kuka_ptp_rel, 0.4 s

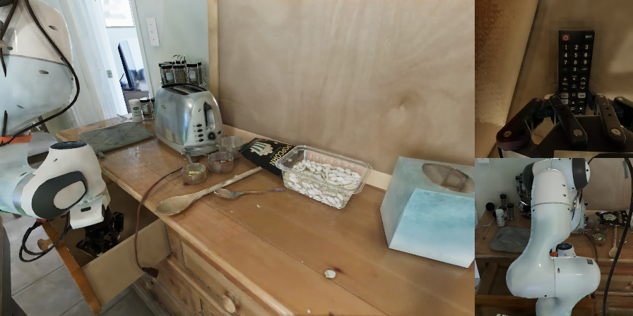R joints 15 41 -19 -158 -36 200 97, 299 14 -225, -2 1 -100, 87 48 -1, 42. Camera 282 -590 339, 57 66 -48, 75 -66 -1

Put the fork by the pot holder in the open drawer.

PTP_REL {A1 -0.49, A2 -0.11, A3 0.50, A4 0.12, A5 0.63, A6 -0.57, A7 -0.63}
GRIP(58.4)
